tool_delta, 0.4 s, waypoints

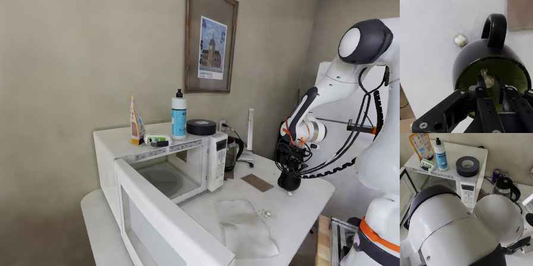R 526 452 811, 0 100 -1, -46 1 89, 17. Camera 544, 1 28 96, 100 -4 0

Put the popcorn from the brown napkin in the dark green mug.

R499501508499500499508
